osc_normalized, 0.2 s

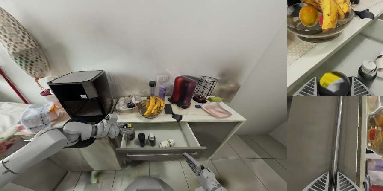R 312 -239 -34, 91 33 -26, 25 9 97, 9. L 453 143 80, 52 -62 -59, -76 -64 0, 53. Base. Camera 57 26 605, 85 1 -53, 0 -100 -2

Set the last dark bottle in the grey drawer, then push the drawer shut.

[0.000, 0.000, 0.000, 0.000, 0.000, 0.000, 1.00, -0.007, 0.000, -0.070, -0.002, 0.004, -0.002, 0.81, 0.000, 0.000, 0.000]
